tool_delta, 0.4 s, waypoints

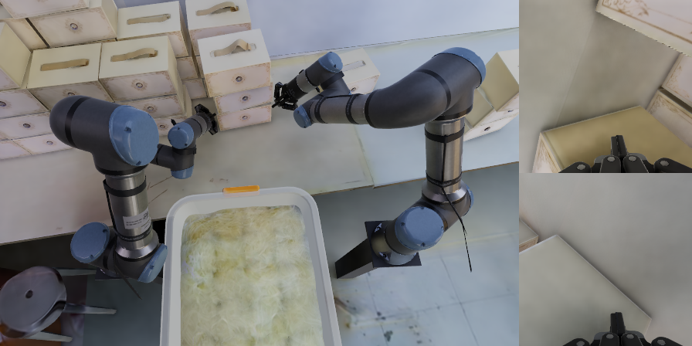R 43 1015 781, -61 79 4, 59 49 -64, 1. L -211 1015 732, 18 66 73, -49 -58 65, 1. Camera 1076, -2 91 42, 100 2 0

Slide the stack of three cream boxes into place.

R500500500500500500499 L497499501500500500499
